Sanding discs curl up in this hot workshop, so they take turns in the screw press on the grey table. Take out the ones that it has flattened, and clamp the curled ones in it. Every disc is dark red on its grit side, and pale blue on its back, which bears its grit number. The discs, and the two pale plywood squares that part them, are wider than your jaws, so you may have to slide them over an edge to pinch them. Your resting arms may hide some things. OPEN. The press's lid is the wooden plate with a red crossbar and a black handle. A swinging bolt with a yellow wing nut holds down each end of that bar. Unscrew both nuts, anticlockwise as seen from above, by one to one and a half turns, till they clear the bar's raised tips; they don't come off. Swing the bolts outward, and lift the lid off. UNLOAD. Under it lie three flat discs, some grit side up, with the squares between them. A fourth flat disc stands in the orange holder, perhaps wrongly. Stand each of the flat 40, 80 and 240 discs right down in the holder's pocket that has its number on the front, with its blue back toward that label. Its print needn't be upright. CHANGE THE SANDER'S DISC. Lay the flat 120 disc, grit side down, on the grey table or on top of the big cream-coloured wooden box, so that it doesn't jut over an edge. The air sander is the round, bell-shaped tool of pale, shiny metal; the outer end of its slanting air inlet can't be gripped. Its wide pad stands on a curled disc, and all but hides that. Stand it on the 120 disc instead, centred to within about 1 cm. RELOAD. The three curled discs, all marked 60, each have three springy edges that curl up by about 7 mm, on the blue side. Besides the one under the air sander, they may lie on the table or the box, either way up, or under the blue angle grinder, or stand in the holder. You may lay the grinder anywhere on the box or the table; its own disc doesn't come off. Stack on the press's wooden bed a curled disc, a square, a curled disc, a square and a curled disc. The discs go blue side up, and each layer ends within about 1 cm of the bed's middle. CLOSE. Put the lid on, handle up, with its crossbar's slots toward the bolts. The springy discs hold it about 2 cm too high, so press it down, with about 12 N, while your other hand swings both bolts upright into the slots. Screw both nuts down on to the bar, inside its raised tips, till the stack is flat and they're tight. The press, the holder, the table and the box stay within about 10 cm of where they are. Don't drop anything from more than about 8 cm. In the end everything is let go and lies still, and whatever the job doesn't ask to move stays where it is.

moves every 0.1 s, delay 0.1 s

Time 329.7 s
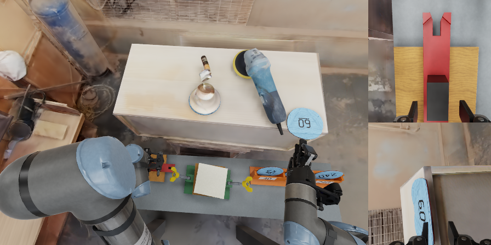C569 R592660293537535586489594467028 L443752287500600500494500400055

hold
hold
hold
R501500505
R503500510
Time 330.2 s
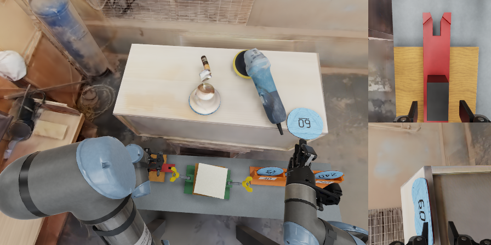C569 R592660293537534587490594467028 L443752287500600500494500400055

R505500515
R507500517
R508500518
R508500517
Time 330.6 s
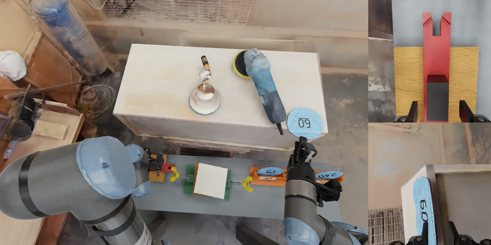C569 R593660296537534587490594467028 L443752287500600500494500400055

R506500514
R505499513
R505499512
R504499509
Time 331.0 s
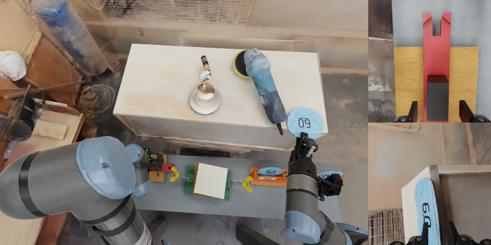C569 R595660299537534587490594467028 L443752287500600500494500400055

R502500507
R501500505
R500500503
hold
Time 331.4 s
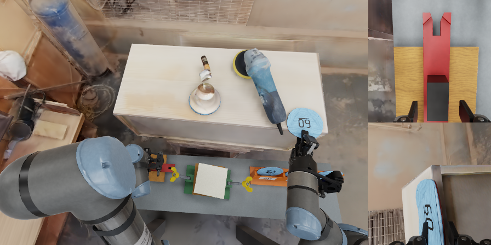C569 R595660301537534587490594467028 L443752287500600500494500400055

R500500501500500500472
R500499501500500500472
R500499500500500500472
hold
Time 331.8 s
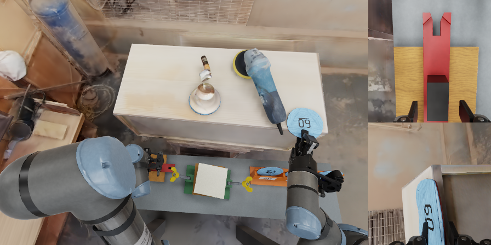C569 R595660301537534587490594467023 L443752287500600500494500400055

R500500500500500500482
hold
R500496500
R500491500
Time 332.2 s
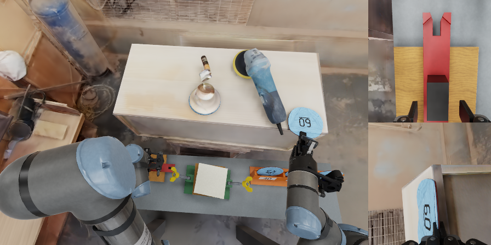C569 R595659301537534587490594467004 L443752287500600500494500400055

R500487500
R500485500
R500483500
R500483500
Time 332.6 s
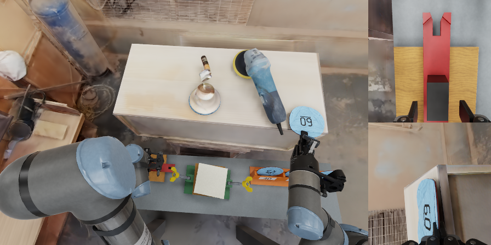C569 R595657301537534587490594467004 L443752287500600500494500400055

R500485500
R500487500
R500491500
R500494500
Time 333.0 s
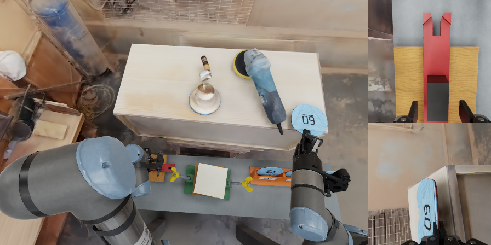C569 R595653301537534587490594467004 L443752287500600500494500400055

R500497500
hold
hold
hold
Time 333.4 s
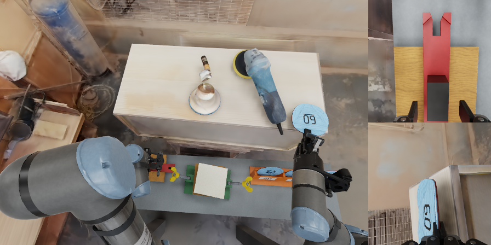C569 R595652301537534587490594467004 L443752287500600500494500400055

hold
R500497502499501500497
R501491507496502498497
R504481514493504497497
R509470520489506495497
R515460522487508494497
R520457520486508494497
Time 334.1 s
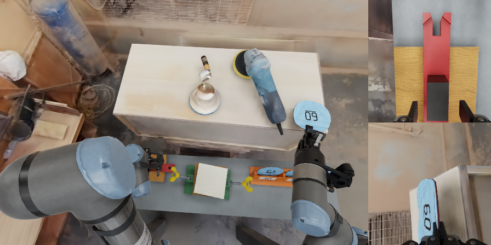C569 R596648304540538584491592463004 L443752287500600500494500400055

R519462515488507495497
R515472510492505497497
R510483505495503498497
R506491503
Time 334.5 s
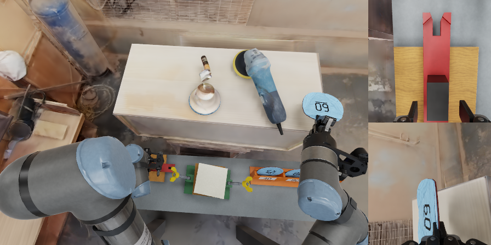C569 R600639308547544577493588454004 L443752287500600500494500400055

R503496501
R501498500
hold
hold
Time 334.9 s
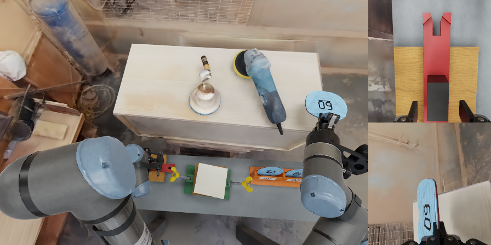C569 R601638309547545576493588453004 L443752287500600500494500400055

R491500500500498500497
R466498500498494499497
R430496497497487498497
R391493490495480496497
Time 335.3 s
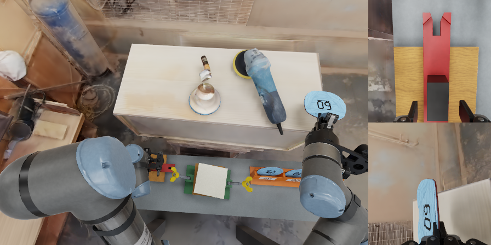C569 R599638309546545576494588452004 L443752287500600500494500400055

R358489477494474495497
R382491478495478495497
R372488464495476494497
R371485451496475493497
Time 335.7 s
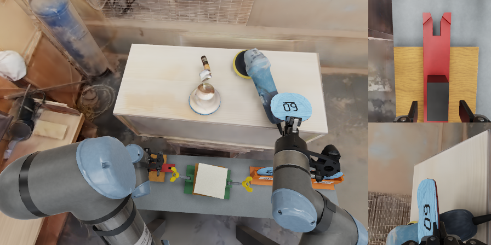C569 R570636305534547581506585448004 L443752287500600500494500400055

R399488458497480495497
R400486449498479494497
R413486448499481495497
R428488454499484495497
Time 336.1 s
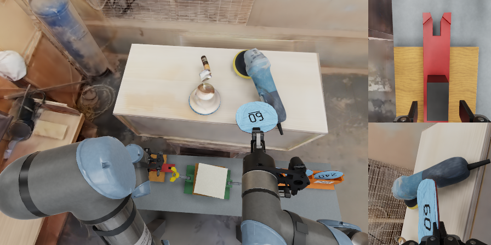C569 R544633295521548585520583448004 L443752287500600500494500400055

R450491466500488497497
R469495478500492498497
R484497488500496499497
R492499494
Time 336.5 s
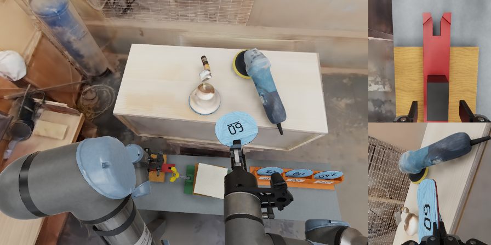C569 R530630286513548587528582450004 L443752287500600500494500400055

R496499497
R498500499
hold
hold
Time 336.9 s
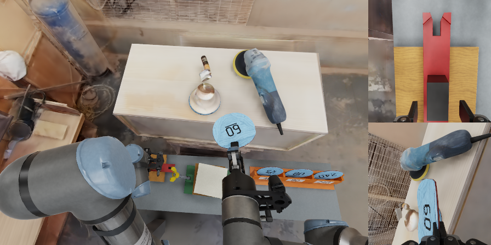C569 R529630285512548587529582450004 L443752287500600500494500400055

hold
R497504500
R489515497500500501497
R479533494499499502497
R467555489499499504497
R458577483498499505497
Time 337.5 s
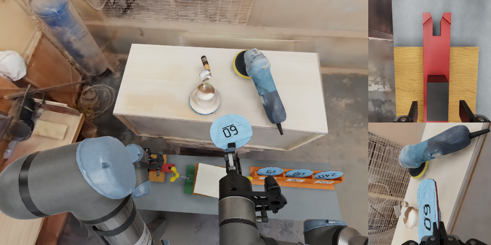C569 R526633284512548587528582450004 L443752287500600500494500400055

R454598477498499507497
R454614470497499508497
R467592475498500506497
R473600471497500507497
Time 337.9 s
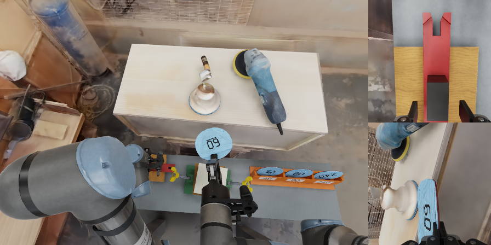C569 R515654279508550586524583449004 L443752287500600500494500400055

R481606468497500507497
R488616464496500508497
R498621461496500509497
R510618461496500509497
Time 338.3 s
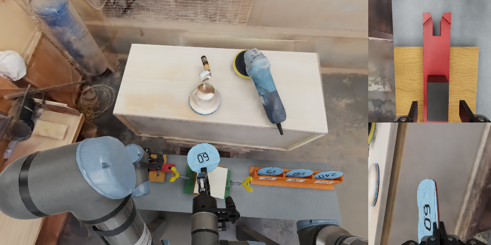C569 R509679272505553585519583447004 L443752287500600500494500400055

R520609464496500509497
R528595468497500508497
R532580473497500507497
R532563478497501506497
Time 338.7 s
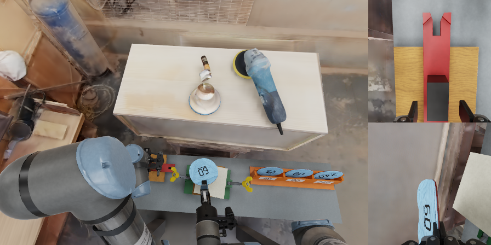C569 R512706263500556583513582445004 L443752287500600500494500400055

R529548484498501505497
R523533489498501503497
R515520493
R510511496
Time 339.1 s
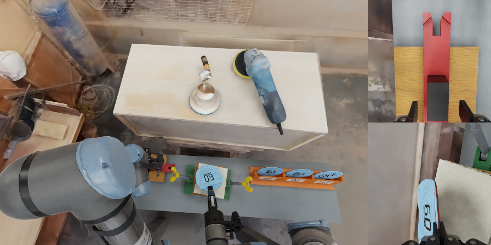C569 R518719258498557582509582443004 L443752287500600500494500400055

R506506498
R504503499
R503502500
R502501500
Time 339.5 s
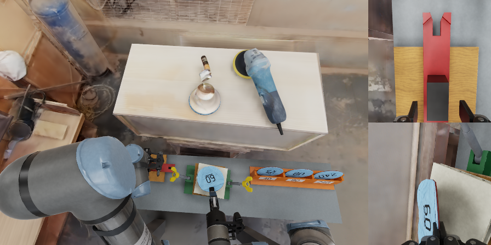C569 R520721258498558582508581442004 L443752287500600500494500400055

hold
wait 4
R500504500
R500508500
R499512500
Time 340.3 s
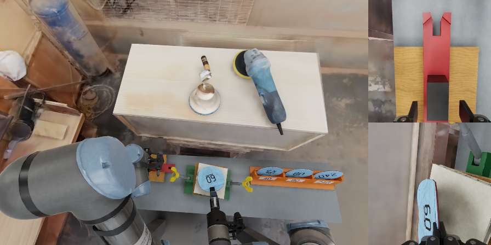C569 R520721258499558582508581442004 L443752287500600500494500400055

R499514500
R499512500
R498509500
R499505500
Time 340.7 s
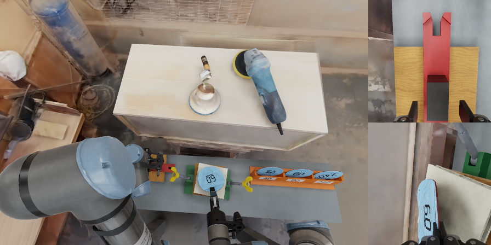C569 R521724258499558582508581442004 L443752287500600500494500400055

R499503500
R498504498500500501526
R498505497500500501526
R498507493500500501526
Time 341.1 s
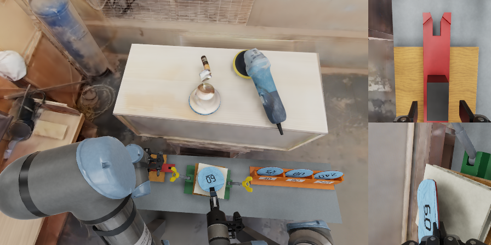C569 R521725258499558582508581442004 L443752287500600500494500400055

R497509490500500501526
R498507487500500500518
R499506486
R499503488
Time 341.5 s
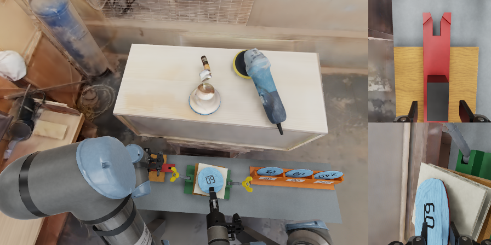C569 R520727256498558582508581442030 L443752287500600500494500400055

R499502488
R499500488
R499499488
R500496487
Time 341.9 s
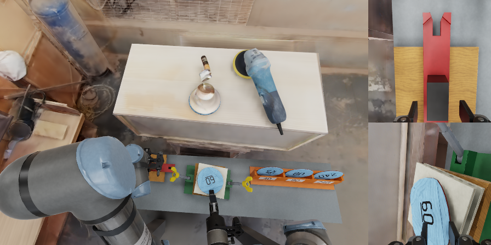C569 R520728253499558582508581443030 L443752287500600500494500400055

R500494486
R500488488
R500483491
R500483494
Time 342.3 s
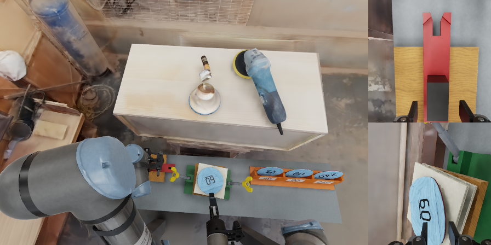C569 R520727250499558582508581443030 L443752287500600500494500400055

R500486497
R500491498
R500494499
R500497500
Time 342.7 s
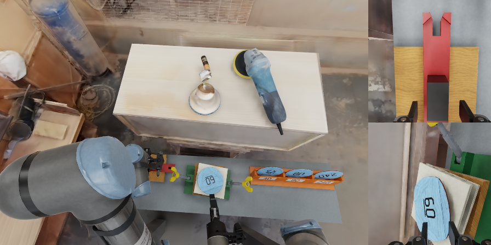C569 R520723248499558582508581443030 L443752287500600500494500400055

hold
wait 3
R500499499
R499498498501502501500
R497496496501504501500
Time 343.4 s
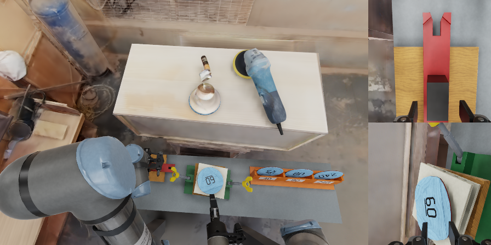C569 R520723248498558582508581443030 L443752287500600500494500400055

R494492494502506502500
R491488492503508502500
R490482491504510502500
R489477490504511503500
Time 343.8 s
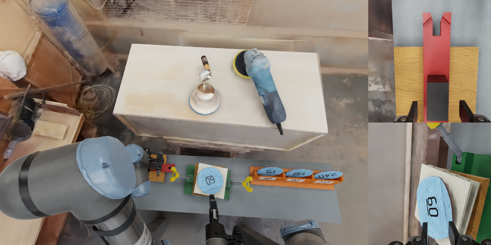C569 R519721247502556583505582444030 L443752287500600500494500400055

R490472490505511503500
R491469490505511503500
R493468491505510503500
R495471492505509503500
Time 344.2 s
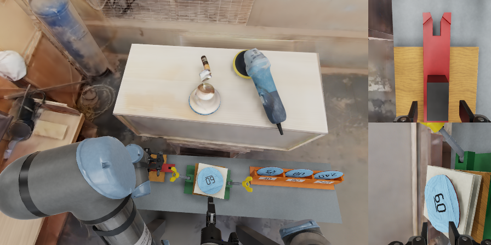C569 R517715245508553584498585447030 L443752287500600500494500400055

R496477494504507502500
R497484496502505502500
R498490497501503501500
R498495498
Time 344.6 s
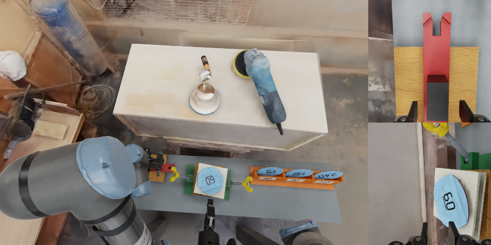C569 R516709244513550585493586450030 L443752287500600500494500400055

R499498499
hold
hold
hold
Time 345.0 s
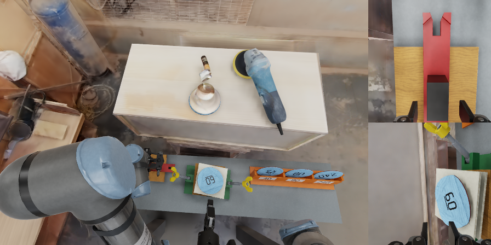C569 R516708244513550585493586450030 L443752287500600500494500400055

R499500499500500500471 L500506500
R499500500500500500471 L500512500
R499500500500500500471 L500517500
L500520500
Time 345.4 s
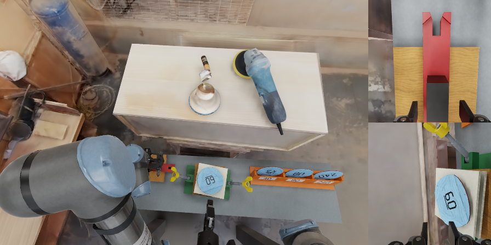C569 R516708244513551585492586450025 L443754287500600500494500400055

R500500500500500500480 L500521500
L500520500
L500516500
L500515500
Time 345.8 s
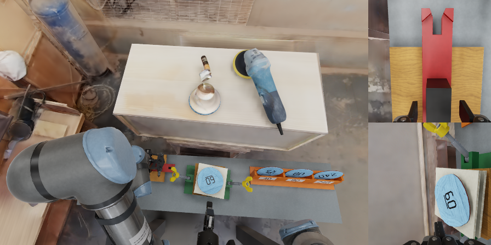C569 R516708243513551585492586450000 L443758287500600500494500400055

L500513500
L500512501
L500509501
L500506501
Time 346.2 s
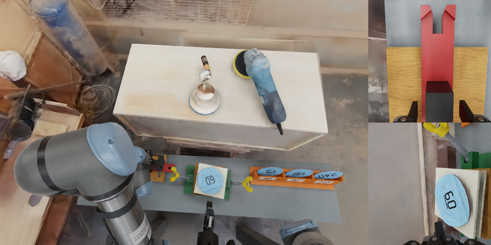C569 R516708243513551585492586450000 L443761287500600500494500400055

L500503500500501500460
L500502500500501500460
L500501500500501500460
hold
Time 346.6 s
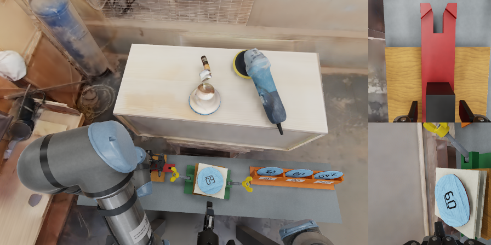C569 R516708243513551585492586450000 L443763287500600500493500400050

L500499500500500500460
L500499500500500500468
L500494499500500500468
L500492499500500500468
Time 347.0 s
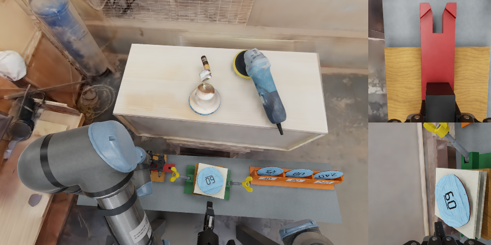C569 R516708244513551585492586450000 L443763287500600500493500400032

L500490499
L500490499
L500490499
L500491500
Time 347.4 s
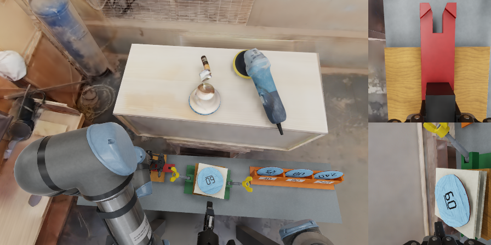C569 R516708244513551585492586450000 L443761287500600500493500400032

L500492500
L500492500
L500493500
L500493500
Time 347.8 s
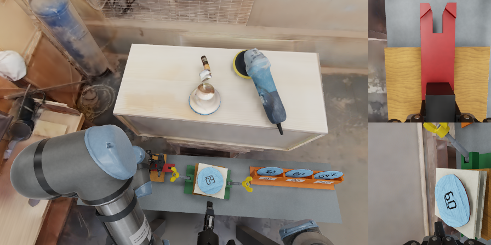C569 R516708244513551585492586450000 L443759287500600500493500400032

L500494500
L500495500
L500495500
L500495500
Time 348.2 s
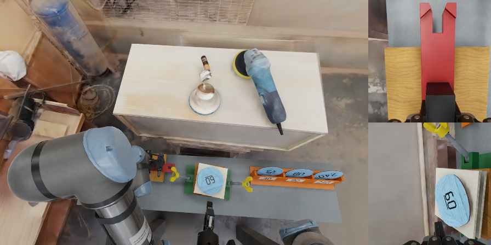C569 R516708244513551585492586450000 L443758287500600500493500400032

L500495500
L500495499
L500494499
L500494499
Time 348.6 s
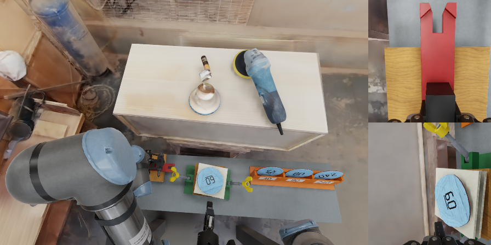C569 R516708244513551585492586450000 L443757287500600500493500400032

L500494500
L500495500
L500497500
L500498500
